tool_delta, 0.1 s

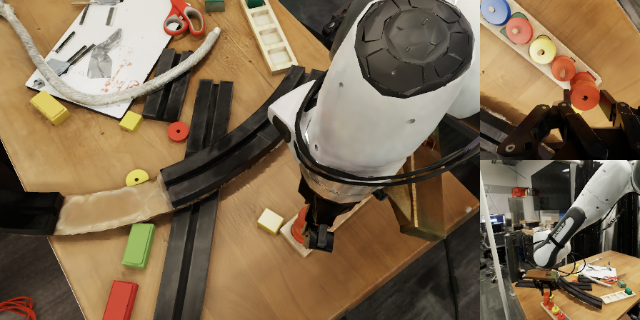R 103 521 178, 0 100 1, -17 1 -99, 38. Camera 596, 1 89 45, 100 -1 0

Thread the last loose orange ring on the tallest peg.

R498505505499500500462
